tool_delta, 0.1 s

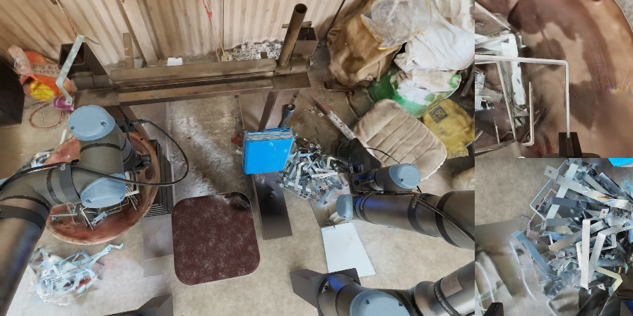R 531 941 241, -3 98 17, -15 -18 97, 86. L -278 734 219, -4 100 0, 97 4 24, 2. Camera 1286, 6 94 34, 100 -6 0

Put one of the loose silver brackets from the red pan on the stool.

R500500500500500500501 L485515450498502506498
